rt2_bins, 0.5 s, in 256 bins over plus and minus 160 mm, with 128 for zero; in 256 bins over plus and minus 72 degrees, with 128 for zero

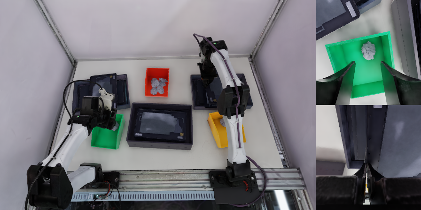R 457 -226 113, 12 1 -99, 7 -100 0, 2. L 260 264 95, 56 -20 -80, -34 -94 0, 52. Camera -174 -1 953, 52 3 -85, -1 -100 -3

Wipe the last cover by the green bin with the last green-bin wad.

0 112 142 138 129 128 131 255 133 127 108 129 130 127 99
